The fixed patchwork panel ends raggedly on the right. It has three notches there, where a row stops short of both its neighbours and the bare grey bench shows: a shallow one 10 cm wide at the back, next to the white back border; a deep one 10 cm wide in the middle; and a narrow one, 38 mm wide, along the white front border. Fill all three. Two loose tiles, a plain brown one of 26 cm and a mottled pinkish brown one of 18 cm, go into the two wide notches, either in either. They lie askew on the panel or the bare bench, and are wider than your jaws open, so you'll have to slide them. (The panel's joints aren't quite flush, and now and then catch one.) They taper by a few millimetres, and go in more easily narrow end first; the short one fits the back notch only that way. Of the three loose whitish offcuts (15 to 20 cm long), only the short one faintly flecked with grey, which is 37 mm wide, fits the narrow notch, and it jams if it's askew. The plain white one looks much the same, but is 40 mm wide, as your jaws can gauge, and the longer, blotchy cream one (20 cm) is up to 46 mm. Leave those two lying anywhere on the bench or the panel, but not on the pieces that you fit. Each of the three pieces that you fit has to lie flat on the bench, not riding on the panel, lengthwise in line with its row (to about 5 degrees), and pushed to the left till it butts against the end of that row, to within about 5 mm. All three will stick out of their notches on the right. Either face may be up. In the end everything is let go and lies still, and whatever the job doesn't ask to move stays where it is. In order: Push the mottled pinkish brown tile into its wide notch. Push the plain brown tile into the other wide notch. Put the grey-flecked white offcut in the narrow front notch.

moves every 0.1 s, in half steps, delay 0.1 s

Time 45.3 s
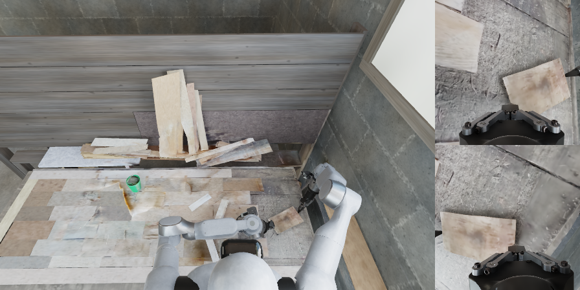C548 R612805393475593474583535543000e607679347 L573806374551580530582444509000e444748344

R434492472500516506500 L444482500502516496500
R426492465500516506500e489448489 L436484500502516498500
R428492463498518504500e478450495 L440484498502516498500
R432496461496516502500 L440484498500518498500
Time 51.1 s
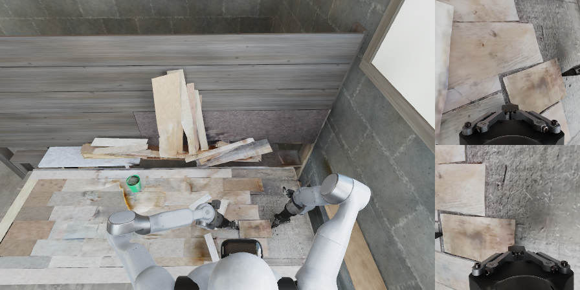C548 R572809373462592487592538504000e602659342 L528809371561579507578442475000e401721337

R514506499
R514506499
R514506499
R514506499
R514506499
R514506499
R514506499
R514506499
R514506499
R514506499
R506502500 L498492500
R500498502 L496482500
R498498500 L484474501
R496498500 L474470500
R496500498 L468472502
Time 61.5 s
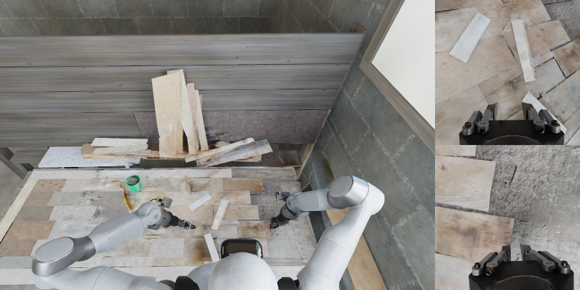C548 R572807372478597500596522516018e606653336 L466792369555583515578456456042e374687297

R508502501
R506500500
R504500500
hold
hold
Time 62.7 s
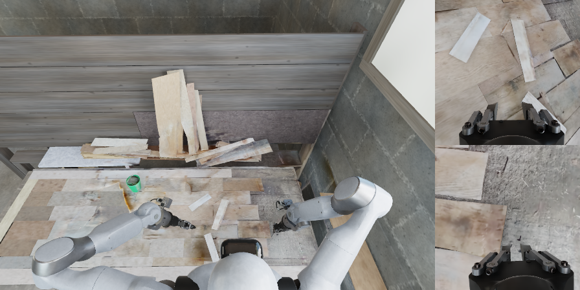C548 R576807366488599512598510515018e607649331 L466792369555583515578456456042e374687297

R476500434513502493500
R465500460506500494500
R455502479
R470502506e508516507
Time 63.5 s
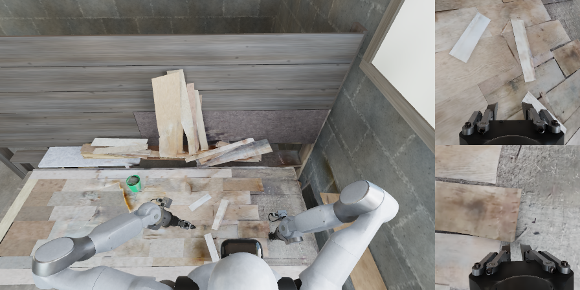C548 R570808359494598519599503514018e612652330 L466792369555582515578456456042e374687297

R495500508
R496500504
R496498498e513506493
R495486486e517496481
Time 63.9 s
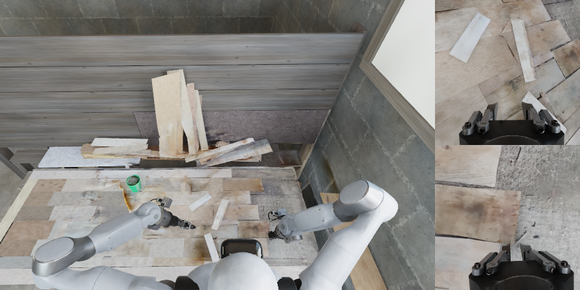C548 R570807360494598519599503514018e612652330 L466792369555582515578456456042e374687297

R491474477
R493480484
R497494492
R498500496
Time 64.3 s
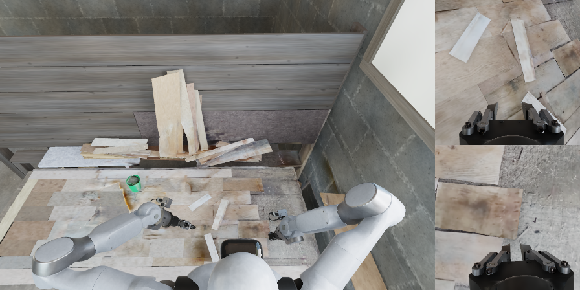C548 R569804358494598520599503515018e614650327 L466792369555582515578456456042e374687297

R498500496
R498500496
R498500496
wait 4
R472490496500498500505 L482496499502502502500
R444478492500496500505 L464494500504502502500
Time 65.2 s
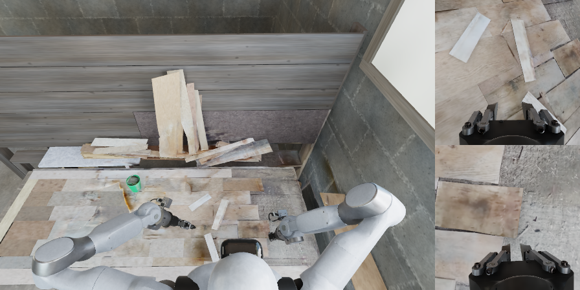C548 R568804357494598519599503514019e614650327 L465792369554583514578456455042e373688296

R440478492 L464494502
R440488492502494500512e497516516 L464496502504500502507
R432494491500494500511e496528528 L462496501506502502507
R425496487500494502508 L462494501504502502505e496494474
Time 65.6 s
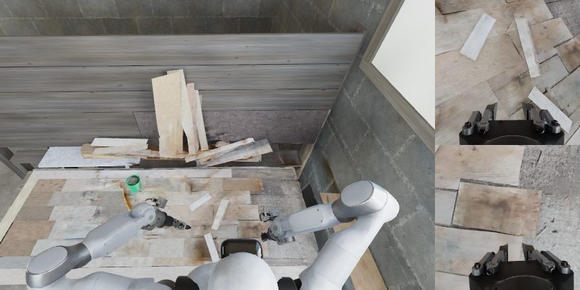C548 R558801355494598519599502517028e611651330 L458791369554583516578459452046e372689290

R427498489500492500512 L460494501504502502505e497486480
R425500485500492500511e481538541 L458494501
R427498489500492500508e493548538 L460496501504500502500
R423498483498494502509 L460496501504502504500
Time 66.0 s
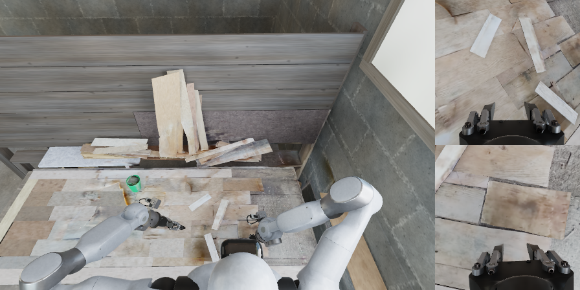C548 R544800353494598519598501521042e606656337 L451790368553583517577461450052e371688284

R421498483500494500507 L460494501504502504500
R427500485502492500505e477552541 L460494501504502502500
R429500481500492500500e491570538 L462494501504502502507
R425502477498496502500 L460496501504500502507e515416515
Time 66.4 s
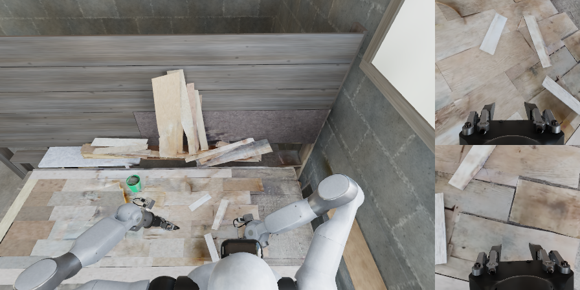C548 R532800350495598519597500525049e601663344 L444789368552584518577464447053e371687280

R425500479500494502500 L458496501506502504505e522398528
R429500477500494500500e470566536 L468504496
R430500475500494500500e476584534 L488506495
R426502471498494504500 Le514460525
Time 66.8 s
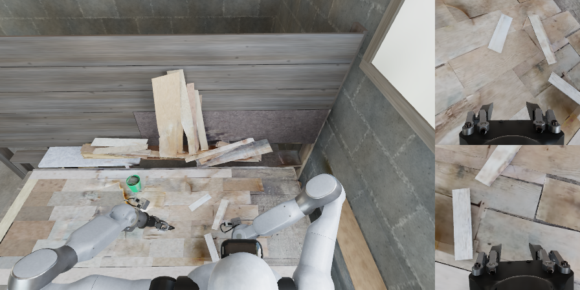C548 R517800345495598518596500529049e593675352 L438788369551584520577467445059e374673284

R430504475500494502500 Le520450533
R439506478e460574523 L496504496
R447508480500496500500e479588519
R459508481 Le515470521
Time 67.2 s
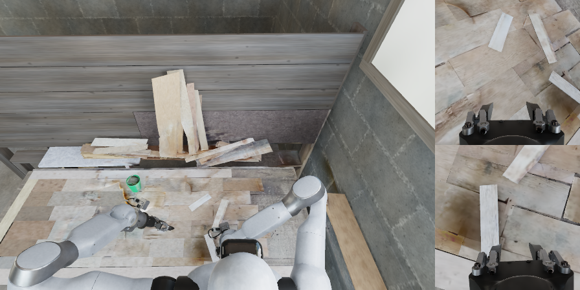C548 R505801340494598519595499532049e585686358 L438788368550584519577466446059e376668287

R467508490 Le516464525
R472510492e492562503
R476510492500498500500e500574500
R479510489
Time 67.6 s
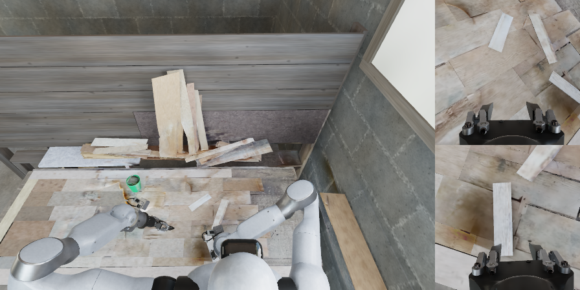C548 R499802338494598518594499533049e582697359 L438788368550584520577467446059e377665289

R482506495
R484506497e496534498 Le509484513
R486506497e500538498 Le507484511
R486508493
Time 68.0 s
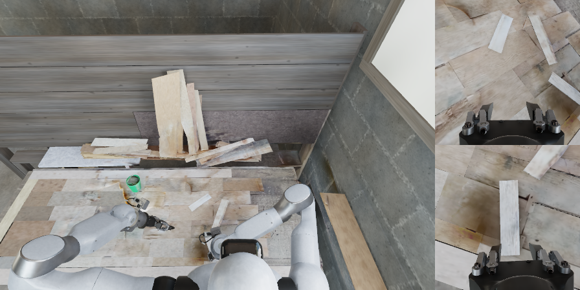C548 R497803337494598518594499534049e581704359 L438788369551584520577466446059e378664290

R486506497
R490502499
R494500502
Re504512498
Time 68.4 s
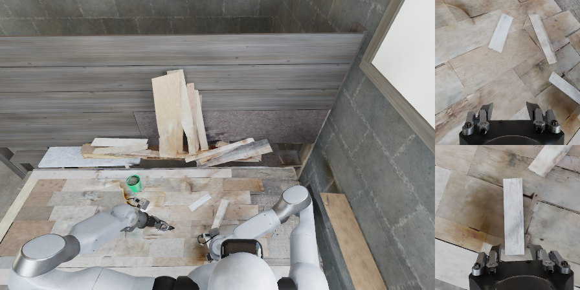C548 R495805336494598518594500534049e580707359 L438788368550584520577467446059e378663290

Re504512498
hold
hold
hold
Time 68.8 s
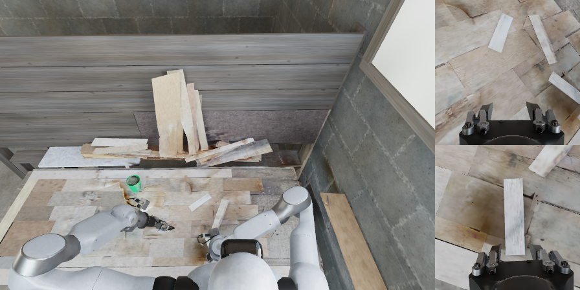C548 R495805336494598518594500534049e581708359 L438788368550584520577467446059e378663290

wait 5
R502508500
R502514500
R502516500
R502512500
R500508500
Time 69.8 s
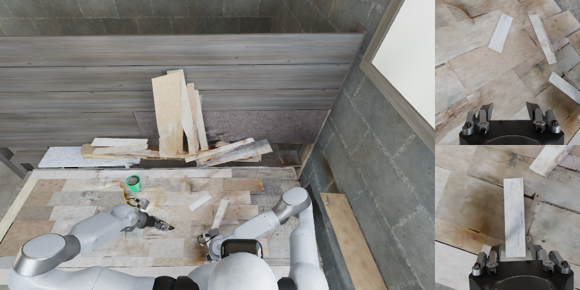C548 R495807337493598518594500533049e581710359 L438788368550584520577467446059e378663290

R500506498
R500506498e504514496
R500506498e504514496
R500504498500498500479
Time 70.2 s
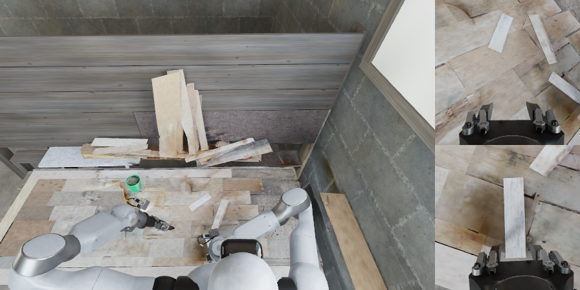C548 R495808337494598518594500534049e581711358 L438788368550584520577467446059e378663290

R500504498500498500479
R500504498498500500484
R502500496498500500495
R502500496498500500495
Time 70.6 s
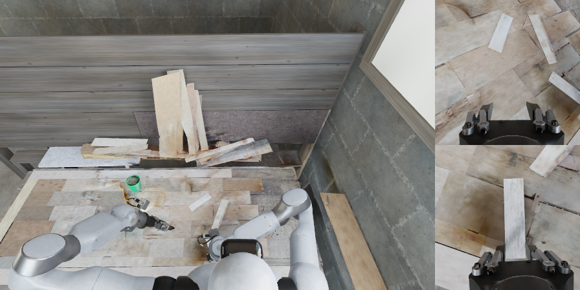C548 R495807337494598518594500534035e581712358 L438788368550584520577467446059e378663290

R502500496500500500495
R500496496500500500505
R500492496
R500472498
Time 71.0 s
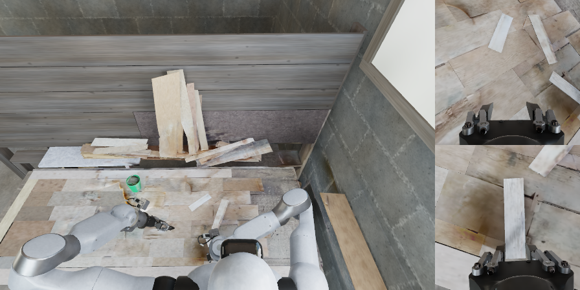C548 R495807337494598518594500534035e581711358 L438788368550584520577467446059e378663290

R500454498
R498468500
R498488500
hold
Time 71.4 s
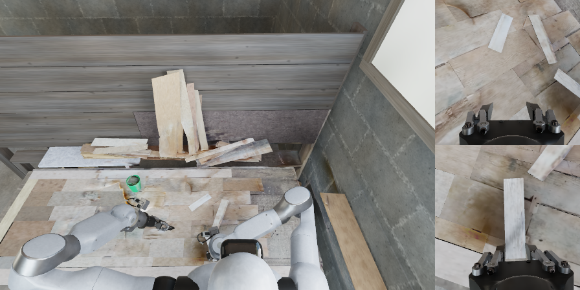C548 R495801336494598518594500534035e582709359 L438788368550584520577467446059e378663290

hold
R530498506498488498500
R559496512498478498500
R573494517498478498500
R571494513498478498500
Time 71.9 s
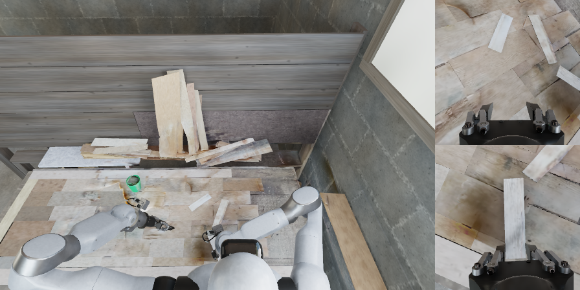C548 R502801338493598516590500543035e591705356 L438788368550584520577467446059e378663290

R571494515500478498500
R571496513498478496500
R571496513498478496500
R571494515498478498500
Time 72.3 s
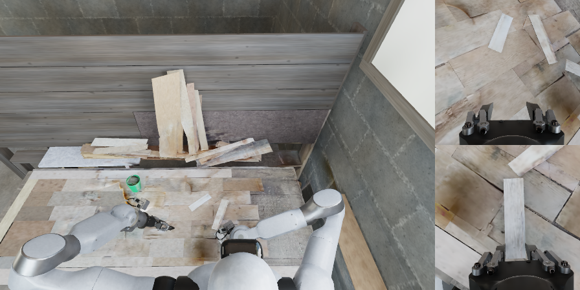C548 R516800341492599514582499558035e607698349 L438788368550584520577467446059e378663290

R571496511498478498500e576474443
R571496511498478498500
R574496507498476498500
R572496507498478496500
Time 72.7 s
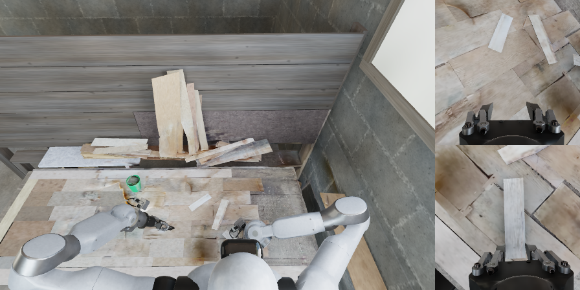C548 R530799344491599511570498571035e621692338 L438788368550584520577467446059e378663290

R572498501498478496500e506372468
R578496503500476496500e492358467
R582498500498478494500
R581498493498478494500
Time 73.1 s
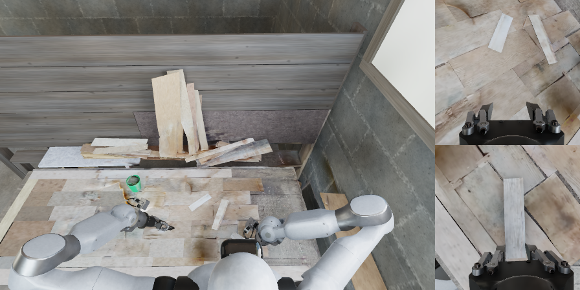C548 R544799345490599509557498582035e626673329 L438788368550584520577467446059e378663290

R579500491498478496500e507434452
R575500489496478496500e507444452
R575500485496478496500
R575500483498480496500
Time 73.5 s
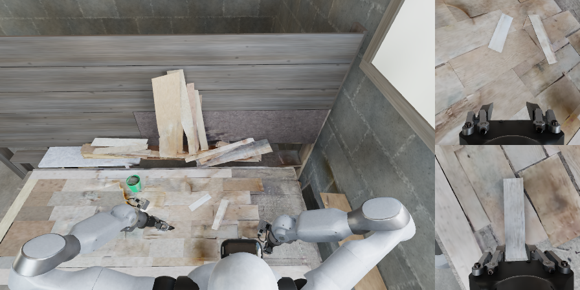C548 R559798343491599506541498591035e627661319 L438788368550584520577467446059e378663290

R571502481498480496500e497452460
R570500477498478498500e478438470
R578500475498478496500
R576502475496480496500
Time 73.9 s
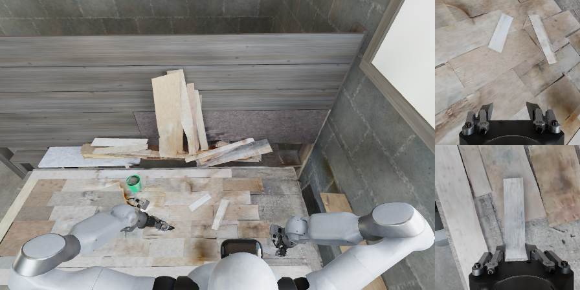C548 R570799340492600504527498596035e628654312 L438788368550584520577467446059e378663290

R570504479496480496500e481462481
R565504482498482496500e483468485
R557504484498486496500
R541502487498490498500
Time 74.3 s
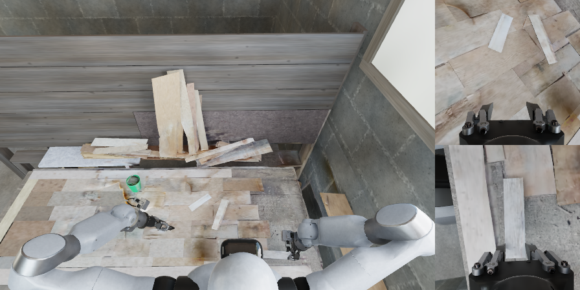C548 R585799335494600501510499599035e625646306 L438788368550584520577467446059e378663290

R533504490500492498500
R529506492500494498500e513506483
R524508494e517512483
R518506495500498500500
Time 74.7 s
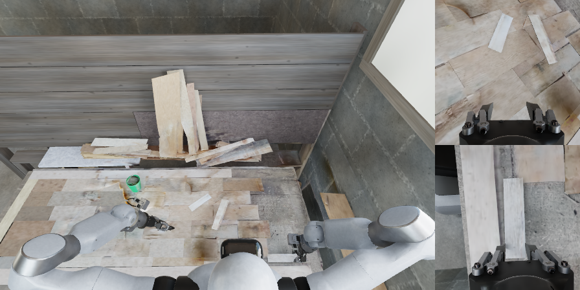C548 R591801333495600501505500600035e626645304 L438788368550584520577467446059e378663290

R514504495500496500500
R512504495
R514504497498498498500e513510489
R514504497498496498500e526520476
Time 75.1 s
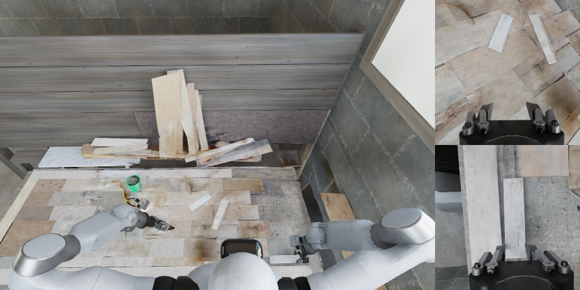C548 R594802332495600500502500600035e627646302 L438788368550584520577467446059e378663290

R510502501
R506500500
R504500500e524522474
Re517516481
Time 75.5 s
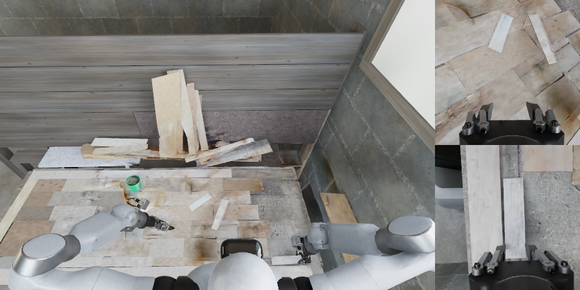C548 R596802332496600500501500600035e631650298 L438788368550584520577467446059e378663290

hold
hold
hold
R502504500
R502510500
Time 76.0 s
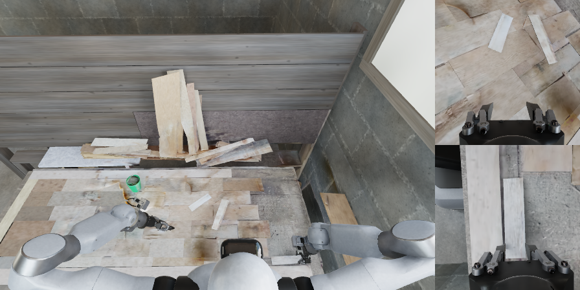C548 R596802332496600500501500600035e633652296 L438788368550584520577467446059e378663290

R500514500
R498514500
R494508500500498502500
R492504497
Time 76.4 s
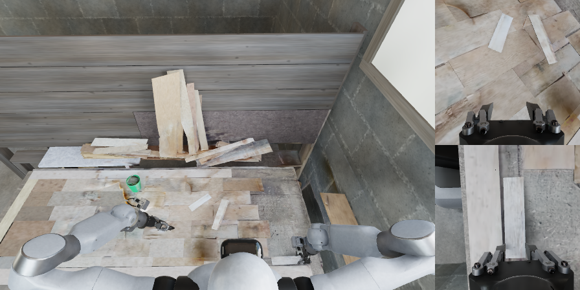C548 R596804332496600500501500600035e634653298 L438788368550584520577467446059e378663290

R490502495
R490502495
R484502495
R484502497
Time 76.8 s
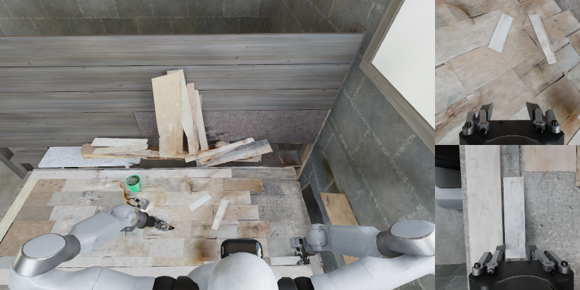C548 R595805331496600500500500600035e634654298 L438788368550584520577467446059e378663290

R480502497
R482502499
R476502498
R468500498
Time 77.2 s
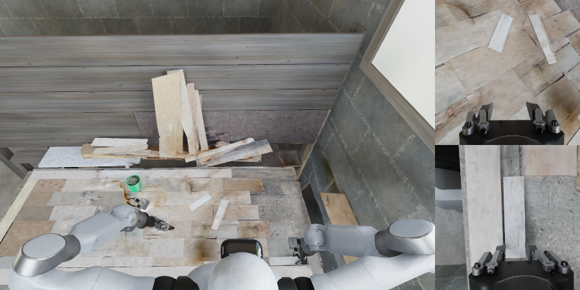C548 R593805331496600500501500600035e634655299 L438788368550584520577467446059e378663290

R458500497
R450498499502500506500
R438496500501498508500
R426496501501496512500e492506528
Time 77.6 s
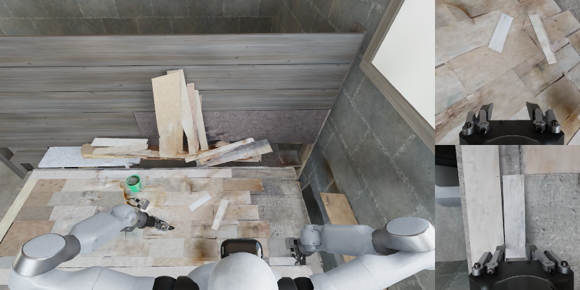C548 R593806331501600499503501600035e634657302 L438788368550584520577467446059e378663290

R414494502503494514500e488502533
R404492502503494514500
R406490500503494516500
R400490499501494516500
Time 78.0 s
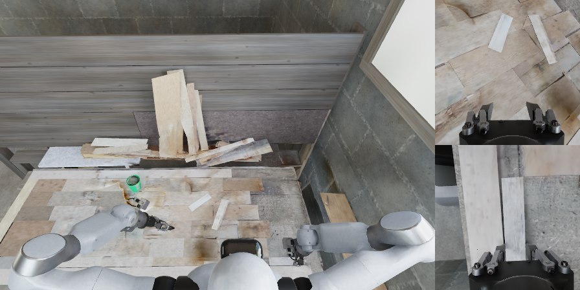C548 R592807331503600499504501600035e633657306 L438788368550584520577467446059e378663290

R398490501501494516500e477498547
R396492501501494516500e470494552
R396492501501492516500
R396492501503494518500
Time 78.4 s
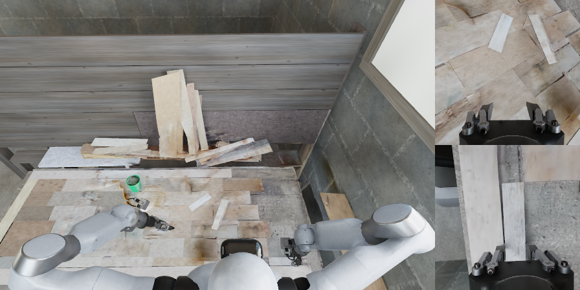C548 R589807331504600499504501600036e629654311 L438788368550584520577467446059e378663290

R396494501503494518500
R500500500500500500500
R500500500500500500500
R464502502501498508500
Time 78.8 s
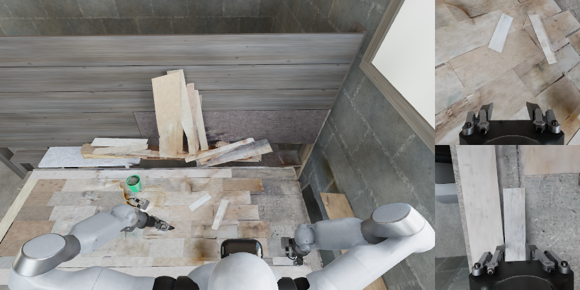C548 R591806331506600499505501600035e628654311 L438788368550584520577467446059e378663290

R480500497
hold
hold
hold
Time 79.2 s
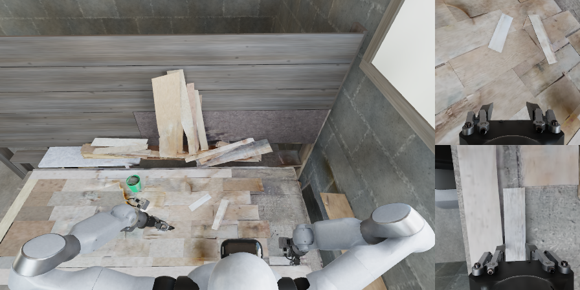C548 R588806331503600499505501600035e629655311 L438788368550584520577467446059e378663290

R504498498498498500500
R508498499498496498500
R510498503
R508500501500496496500e472478524
R506500498500494496500e464476532
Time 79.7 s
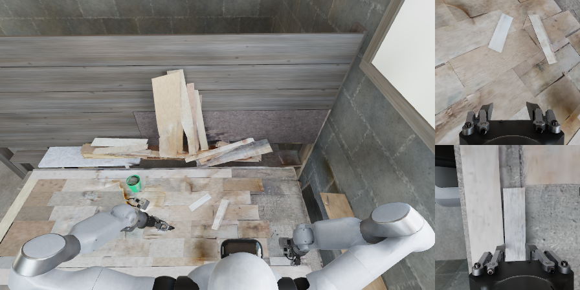C548 R588806331504600499503501600035e628654312 L438788368550584520577467446059e378663290

R500500494500494496500
R495502492
R494500496
R496500496e487492511
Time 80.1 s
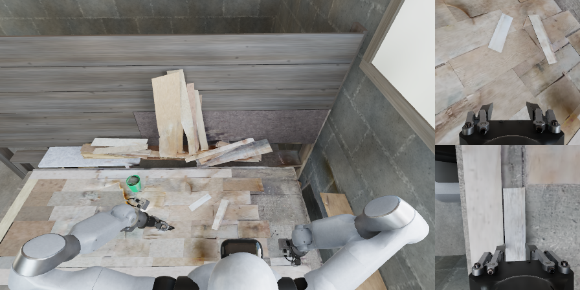C548 R589806331506600499500501600035e624651316 L438788368550584520577467446059e378663290

R496500496e487492511
hold
R500502496
hold
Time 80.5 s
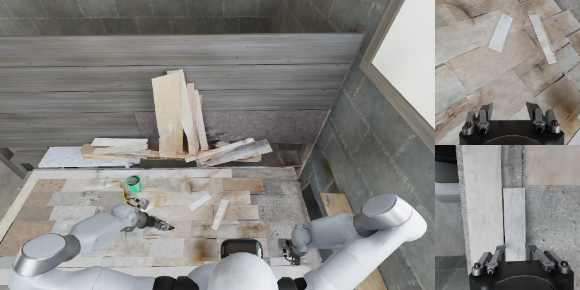C548 R588806331506600500500500600035e622650317 L438788368550584520577467446059e378663290

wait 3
R498500496
R494500496
R488500497e477492520
R488500497e472488524
R488500497
R484500497
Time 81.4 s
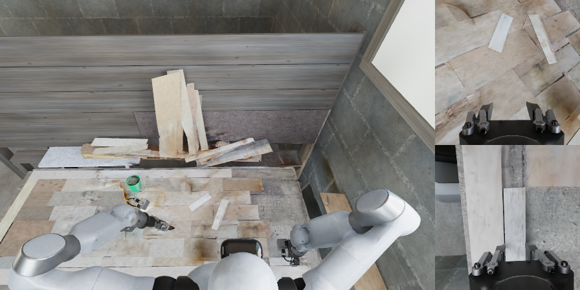C548 R588806331507600499500501600035e619649320 L438788368550584520577467446059e378663290

R482500497
R482500497e477492518
R486500497e477490516
R494500498
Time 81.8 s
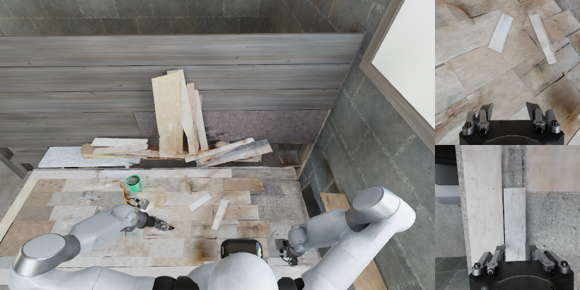C548 R585806331507600499500501600035e617649322 L438788368550584520577467446059e378663290

R496500498
R494500498
R494500498
R496500498
R496498498
R496498498
R496500498
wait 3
R488500497
R480500499500500498500
R476500498e466496532
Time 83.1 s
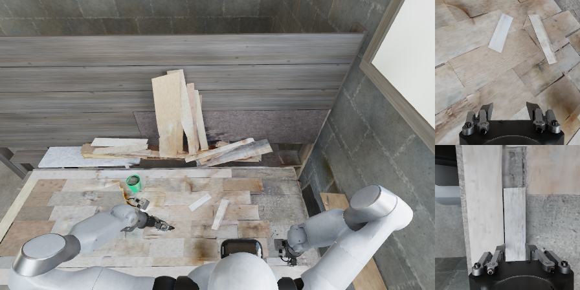C548 R584806331507600500500500600035e615649324 L438788368550584520577467446059e378663290

R476500498498498498500e455492537
R474500498
R466502498
R464500498e454496533
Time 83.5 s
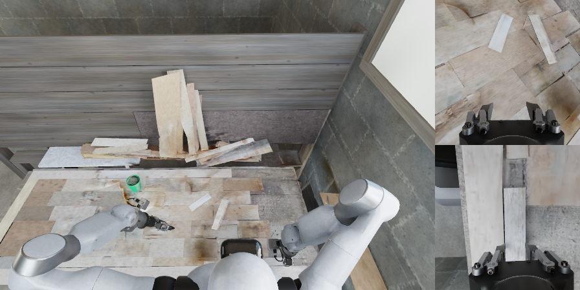C548 R579806331508600499500501600035e608648329 L438788368550584520577467446059e378663290

R464500498e437488536
R478500499
R478502499
R470502498e459494519
